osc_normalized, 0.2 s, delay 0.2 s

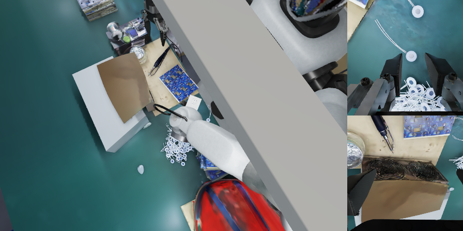R 286 -300 218, 19 37 -91, -21 92 33, 97. L 304 23 53, -20 -17 -96, -63 78 0, 31. Camera 451 160 912, -11 -21 -97, -88 47 0

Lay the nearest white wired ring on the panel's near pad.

[0.000, 0.000, 0.000, 0.000, 0.000, 0.000, -0.99, -0.005, 0.004, -0.008, 0.004, 0.001, 0.001, 0.36]
